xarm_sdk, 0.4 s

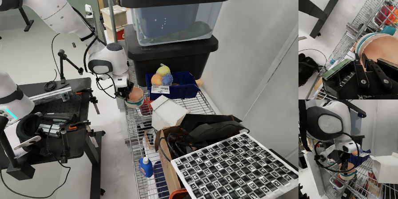R 573 32 77, 6 5 -100, 76 65 8, 14. Camera 613 -675 776, 9 69 -72, 99 -13 0
arm.set_servo_cartesian([572.6, 31.9, 76.7, 175.5, -0.1, 130.5])
arm.set_gripper_position(132)

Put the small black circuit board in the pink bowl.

arm.set_servo_cartesian([576.2, 31.3, 73.8, 175.2, 0.3, 131.0])
arm.set_gripper_position(197)
